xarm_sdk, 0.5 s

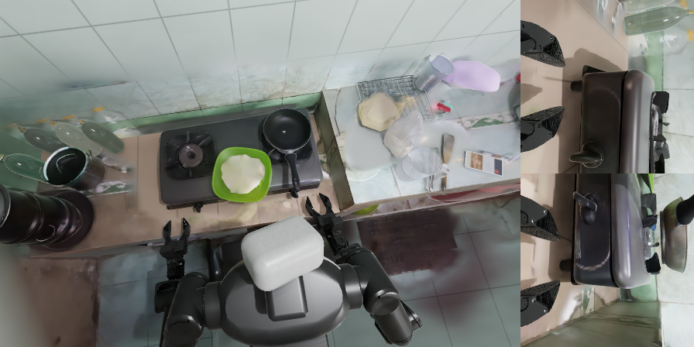R 322 -253 66, 94 16 -32, 15 -99 -4, 57. L 291 410 66, 93 6 -36, 6 -100 -1, 57. Camera 119 37 1236, 29 -4 -96, -13 -99 0
right.set_servo_cartesian([321.9, -252.8, 66.2, -172.0, -71.4, 1.2])
right.set_gripper_position(527)
left.set_servo_cartesian([290.7, 409.6, 66.1, -178.3, -69.2, 2.1])
left.set_gripper_position(529)

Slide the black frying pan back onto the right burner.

right.set_servo_cartesian([321.1, -254.0, 67.5, -172.4, -71.1, 1.5])
right.set_gripper_position(538)
left.set_servo_cartesian([287.5, 407.9, 69.1, -178.6, -69.2, 2.2])
left.set_gripper_position(538)
